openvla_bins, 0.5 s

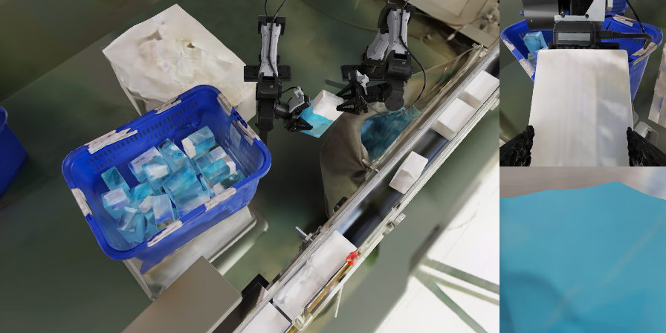R 213 -166 1421, 90 29 32, -4 79 -61, 67. L 303 -219 1343, -93 19 31, 4 -79 61, 55. Camera 1303, 0 -46 -89

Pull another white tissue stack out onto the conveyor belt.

123 134 136 128 128 128 71 136 119 115 126 129 128 36
